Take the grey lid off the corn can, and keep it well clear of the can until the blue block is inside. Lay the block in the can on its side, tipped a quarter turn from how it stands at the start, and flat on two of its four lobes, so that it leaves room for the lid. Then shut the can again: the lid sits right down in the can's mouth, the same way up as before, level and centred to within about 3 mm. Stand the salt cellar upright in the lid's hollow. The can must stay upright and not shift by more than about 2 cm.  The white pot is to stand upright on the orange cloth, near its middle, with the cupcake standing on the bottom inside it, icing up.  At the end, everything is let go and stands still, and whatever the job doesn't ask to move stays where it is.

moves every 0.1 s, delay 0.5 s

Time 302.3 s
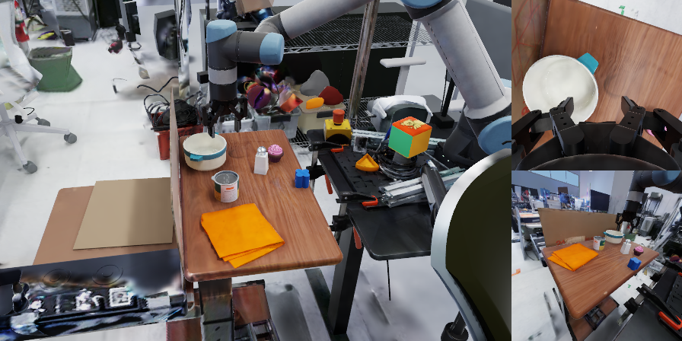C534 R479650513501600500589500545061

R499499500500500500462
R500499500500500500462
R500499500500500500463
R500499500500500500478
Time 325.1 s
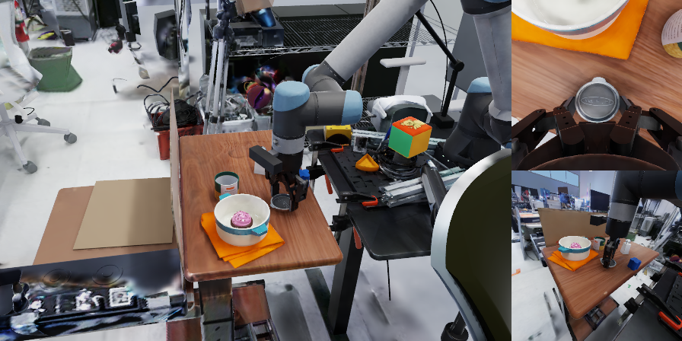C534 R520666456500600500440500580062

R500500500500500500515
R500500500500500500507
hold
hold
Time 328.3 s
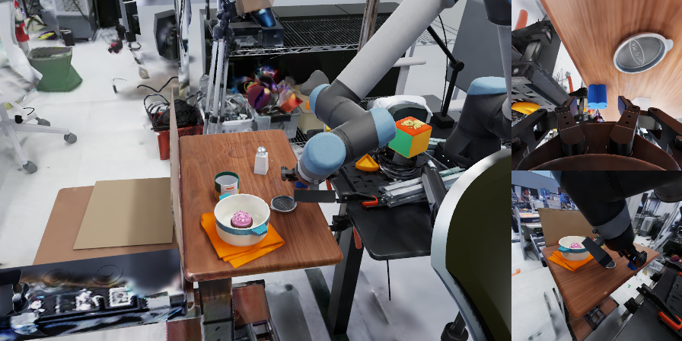C534 R533657468500571570400500501059

hold
hold
R500500501500501500460
R500499501500501500460
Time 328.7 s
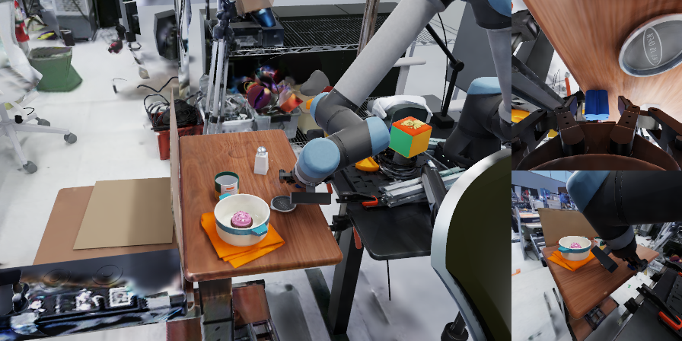C534 R533663475501571570400500501059

R499499500500501500460
R499499500500500500460
R499499500500500501466
R500500500500500501466
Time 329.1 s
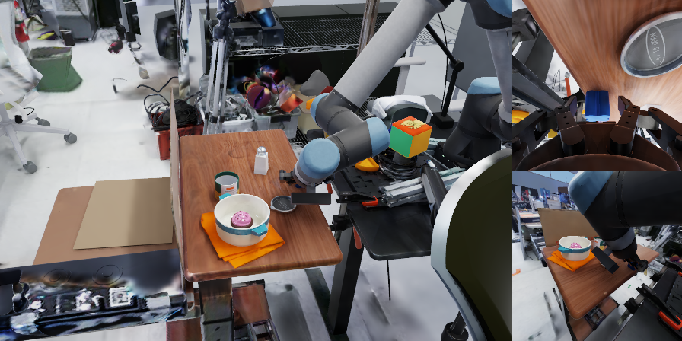C534 R533664475501571570400500501059

R499499500500500500466
hold
hold
hold
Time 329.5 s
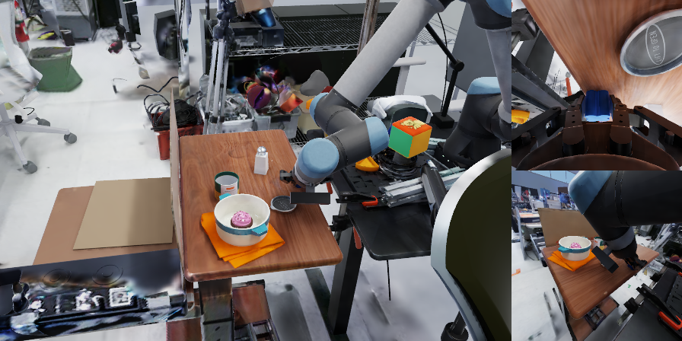C534 R533664476501571571400500502034

R499494500499500501490
R498488500498501500490
R489481500488504501490
R481479500479508501490
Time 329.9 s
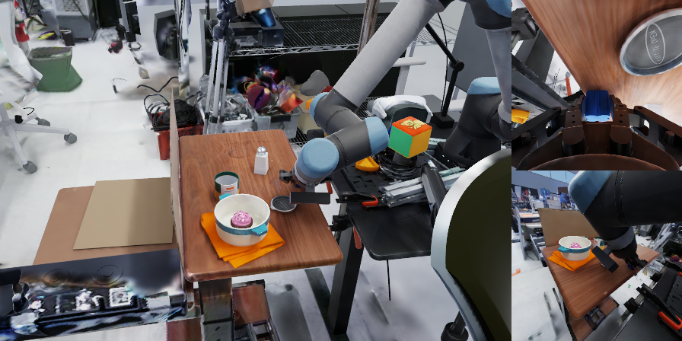C534 R533664476501571571400500502034

R468479501466512504490
R461481500460514505490
R455482501456515509490
R454481501455516511490
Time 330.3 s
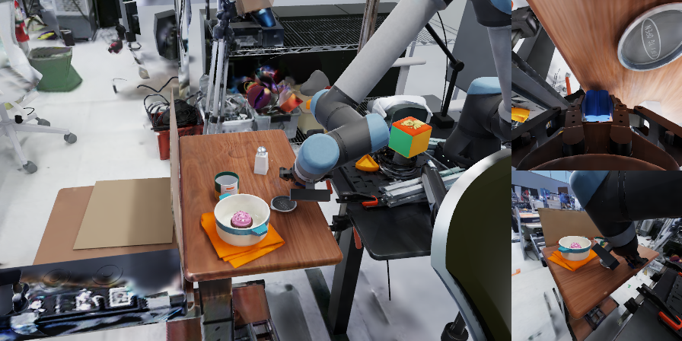C534 R533661476502572569400500502034

R454481502456516514490
R454481501456516515490
R455481501459516517490
R455481502459516519490
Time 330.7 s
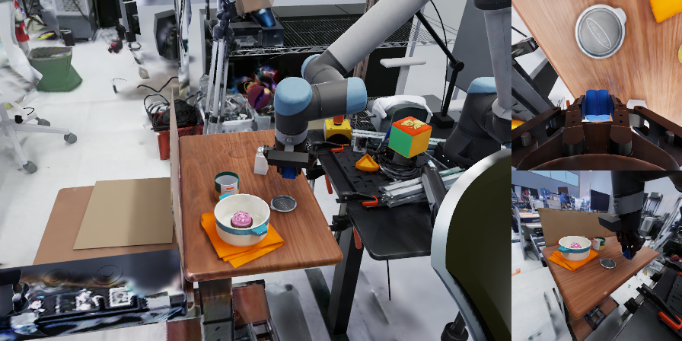C534 R522655475506594533402500517034

R462484502466514518490
R469488502472511516490
R481493501483507510490
R487496501488505506490
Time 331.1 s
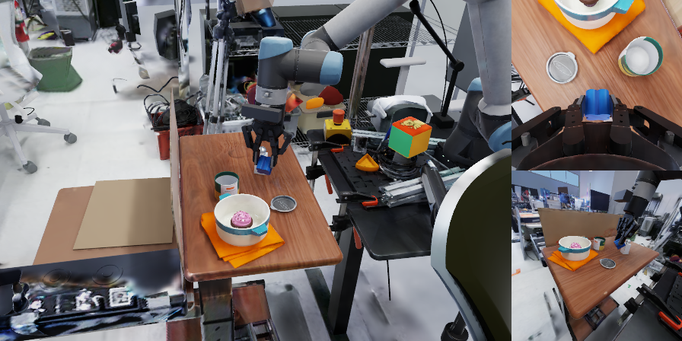C534 R505648475491597478407500537034

R495499501495502502490
R498501500
R501502500
R501502500
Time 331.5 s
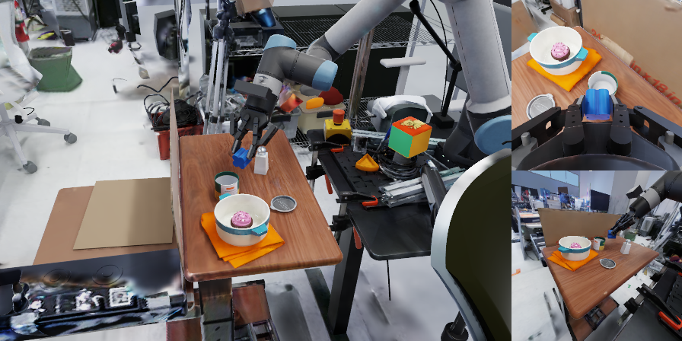C534 R492642476466576445415499552034

hold
hold
hold
hold
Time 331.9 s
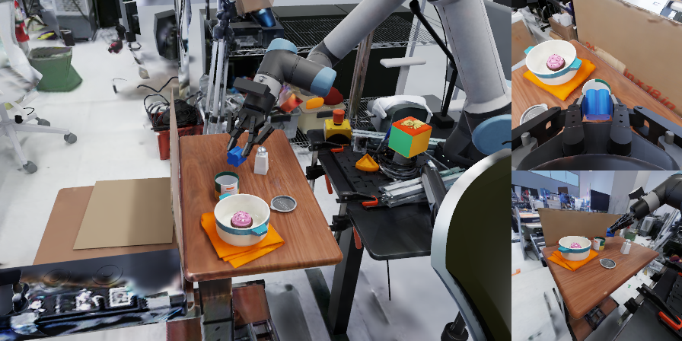C534 R490641476461571441416500555034

R497497496
R494493491
R487489480
R482488473
R483504474
R487521481
R494532491
R496530496
R499521499
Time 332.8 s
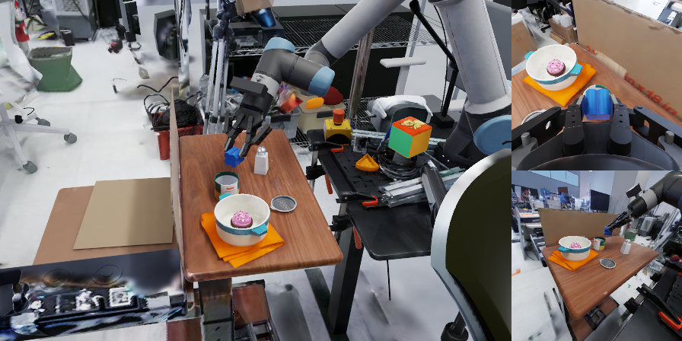C534 R487639472461571441416500555034

R499515499
R500507499
R500506499
R500502499
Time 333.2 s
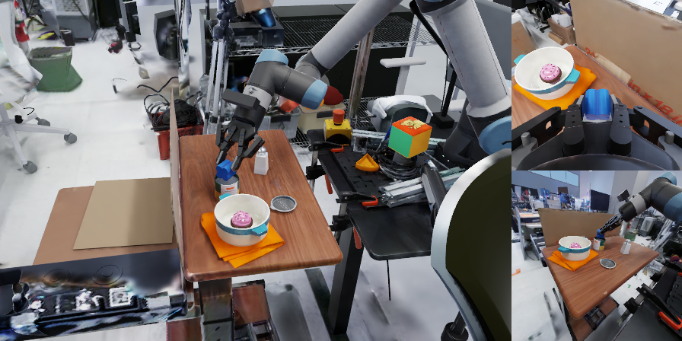C534 R483646466461571441416500555034

hold
hold
hold
R500500499500500500514
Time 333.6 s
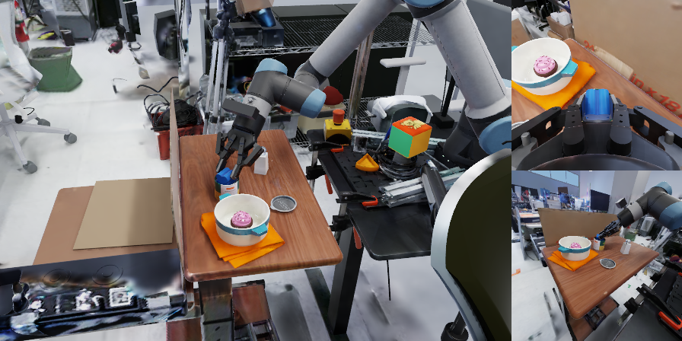C534 R483651466461571441416500555034

R500500500500500500506
R500499500500500500506
hold
hold
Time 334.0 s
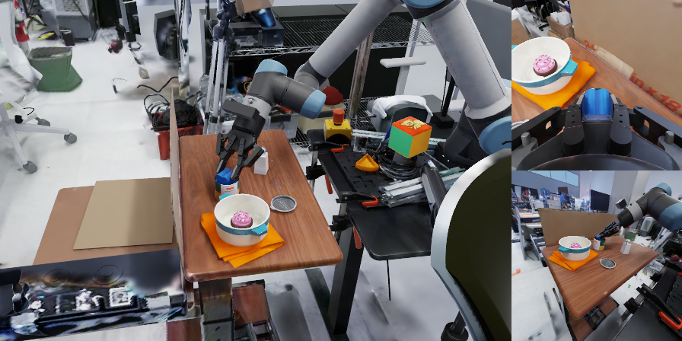C534 R483652466461571441416500555034

hold
hold
R499493500
R499487500
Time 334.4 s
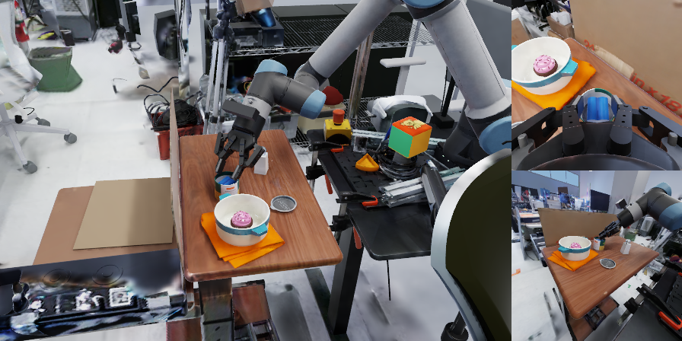C534 R483652466461571441416500555041

R503474499502500499500
R508466498504500498500
R520474494511500493540
R531489491516500490540
R545511487523500485540
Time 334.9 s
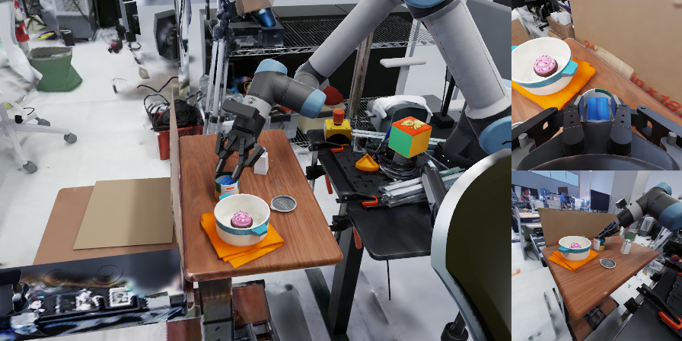C534 R483651466462571441416500555040

R552522485526500483532
R556531483529500481520
R555531484528500481509
R546527487523500484500
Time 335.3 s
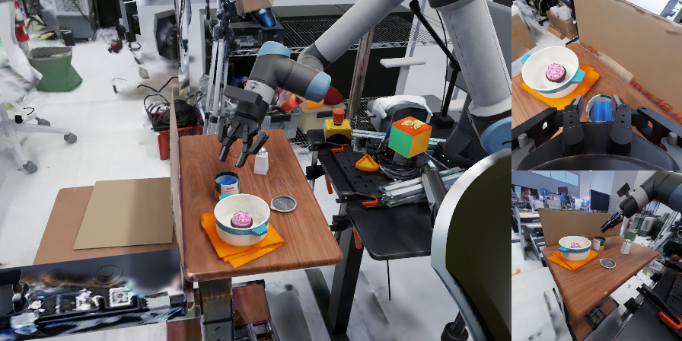C534 R487642464465577447416500555047

R538522489519500487500
R523514493512500492500
R515509495508500495500
R505504499503500498500
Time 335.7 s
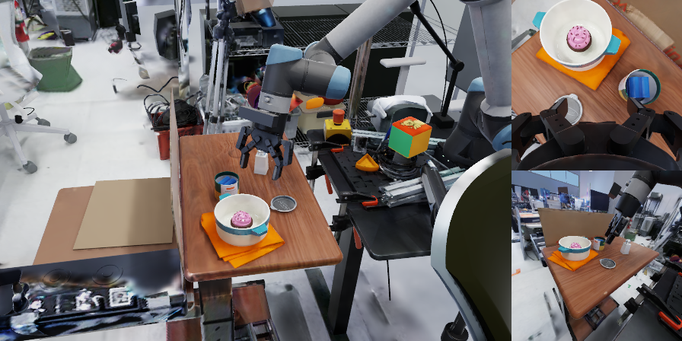C534 R506650459484596476416500555085

R502502499
hold
hold
R500507499500500500490
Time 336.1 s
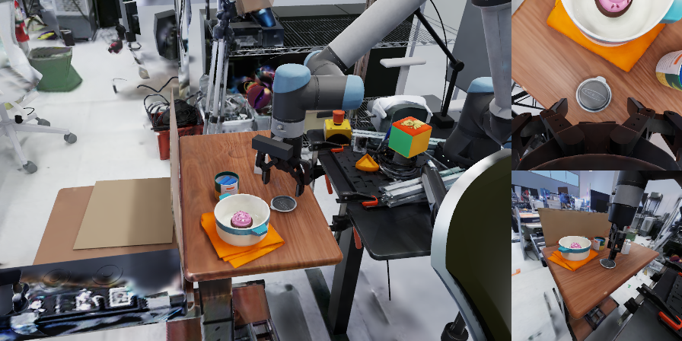C534 R518657456499600498416500555085

R500513499500500500490
R500520499500500500491
R501523500
R501520500
R502515500
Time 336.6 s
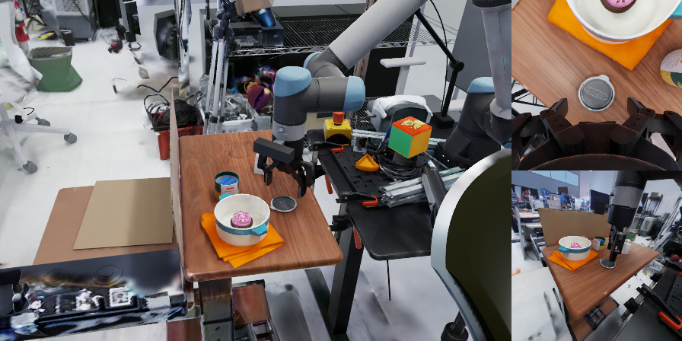C534 R519658456500600500416500555084

R501508500
R501506500
R501503500
R501502500
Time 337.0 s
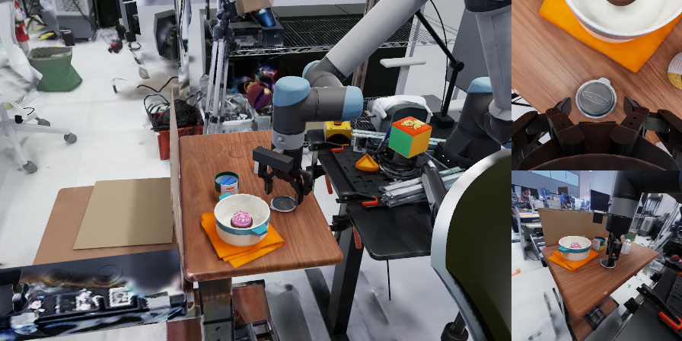C534 R519664455499600500416500555075

hold
hold
R501501500500500500474
R501501500500500500474
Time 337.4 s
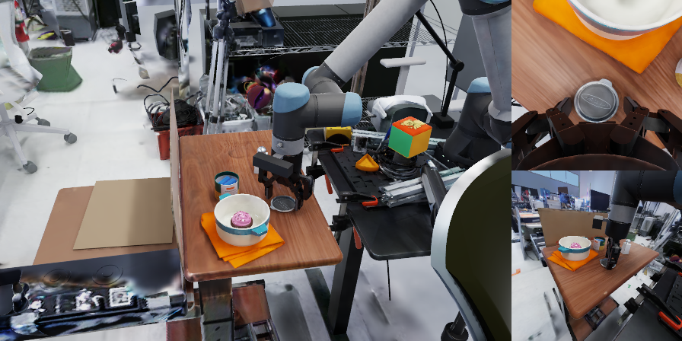C534 R519667455500600500416500555075

R500500500500500500476
R501499500500500499488
R501500500500500499488
R500500500500500500488
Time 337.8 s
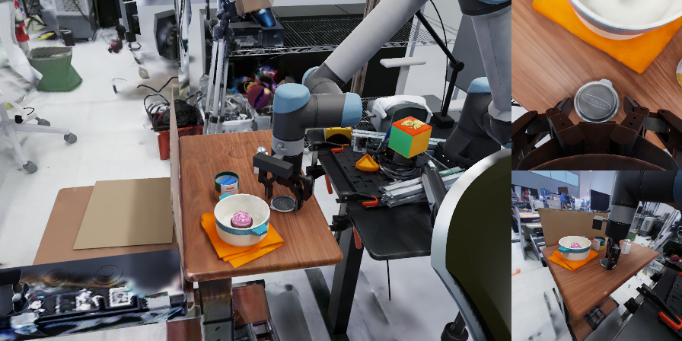C534 R519667455500600500416500555074

hold
hold
hold
hold
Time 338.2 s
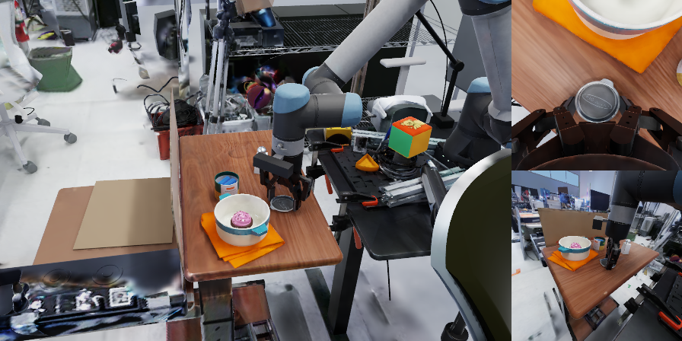C534 R520667455500600500416500555062

R500492500
R499484500
R488469508502495499490
R477460515504491498490
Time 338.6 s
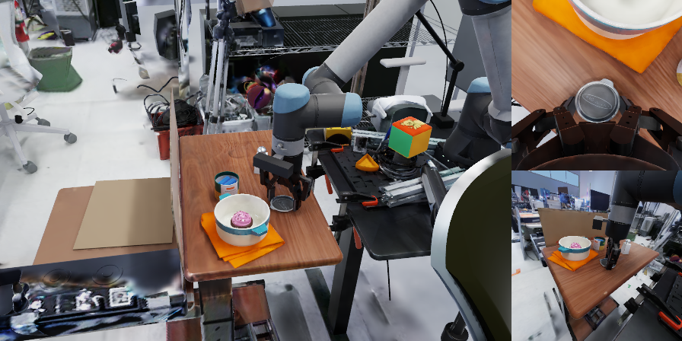C534 R520667455500600500416500555062

R459459528507483497490
R449465536509479496490
R440472542511475497490
R440476543511475497490
R446485538510478498490
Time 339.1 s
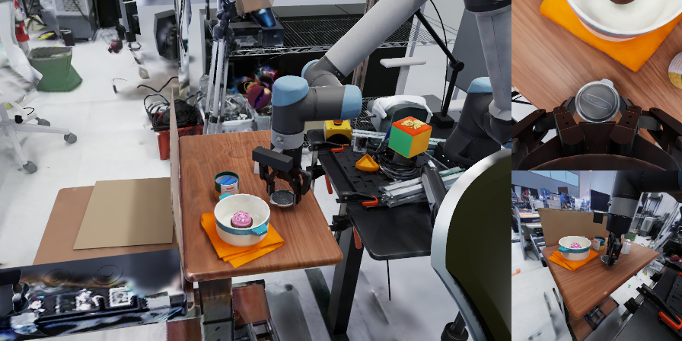C534 R518661457501600501415500552062

R453491533509481498490
R470501521506488500490
R482506513503493500490
R494506505
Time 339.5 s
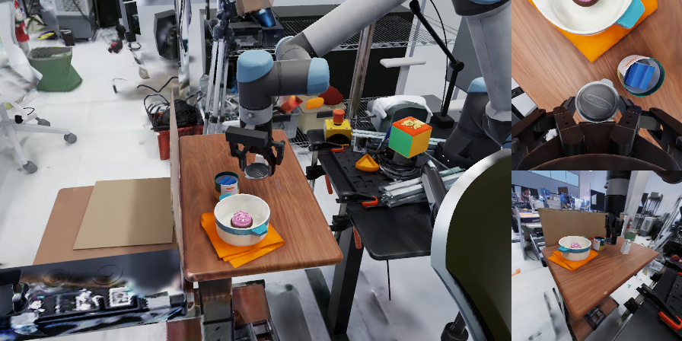C534 R500649469504599513404500528062

R497502503
R499499502
R498499502
R498499501
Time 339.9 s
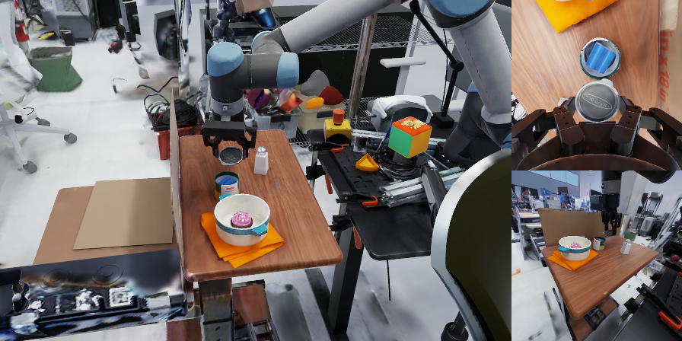C534 R485647479502597524400500507062

R499499501
hold
hold
hold
hold
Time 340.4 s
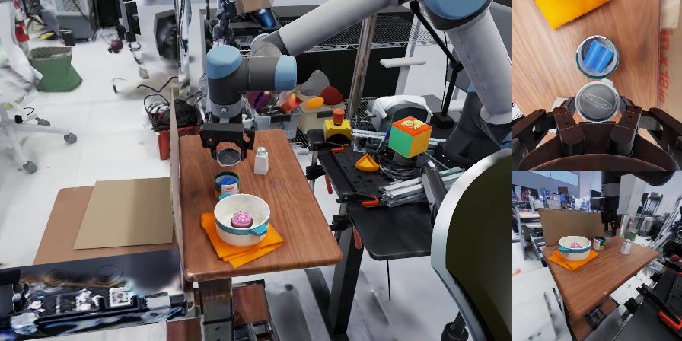C534 R484648480501597524400500506062

R499502495
R499504489
R499506483
R499507480
R498507479
R498508479
R499507481
R499507482
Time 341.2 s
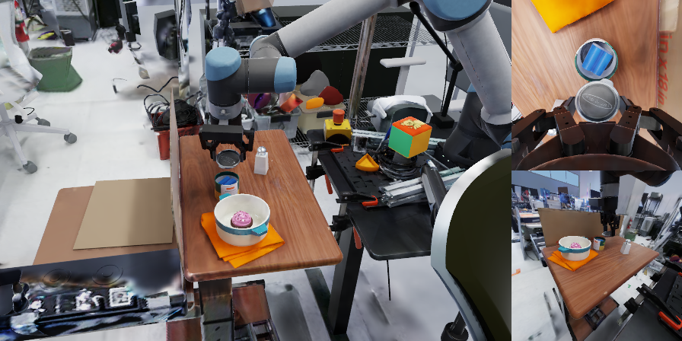C534 R484649478501597524400500506062

R500505487
R500504490
R500502493
R500502492
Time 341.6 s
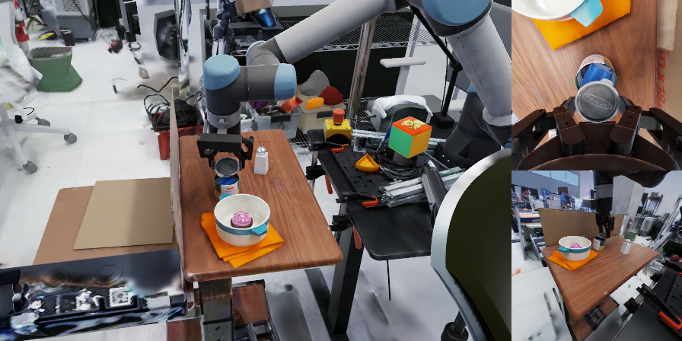C534 R483651471501597524400500506062

R500502493
R501503494
R500503497
R500503498
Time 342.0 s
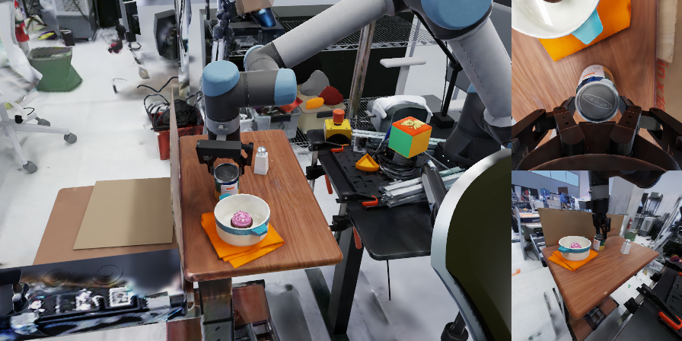C534 R483652467501597524400500506062

R500503498500500500515
R500502498500500500515
R501502498500500500515
R501502499500500500506
